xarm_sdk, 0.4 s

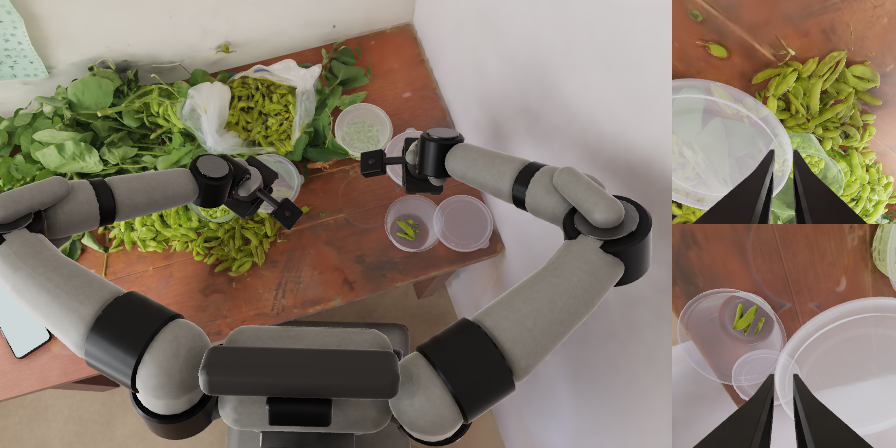R 377 -177 144, 0 0 -100, 100 1 0, 13. L 335 130 125, -1 2 -100, -82 57 2, 13. Camera -27 -28 1186, 29 0 -96, 3 -100 1
right.set_servo_cartesian([377.4, -177.3, 144.2, -179.7, -0.2, 90.8])
right.set_gripper_position(126)
left.set_servo_cartesian([334.9, 130.2, 125.4, 179.0, 0.6, -124.5])
left.set_gripper_position(125)

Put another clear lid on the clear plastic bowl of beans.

right.set_servo_cartesian([352.7, -178.6, 143.5, -179.9, 0.4, 90.0])
right.set_gripper_position(0)
left.set_servo_cartesian([332.2, 152.3, 126.8, 179.4, 0.4, -122.2])
left.set_gripper_position(0)
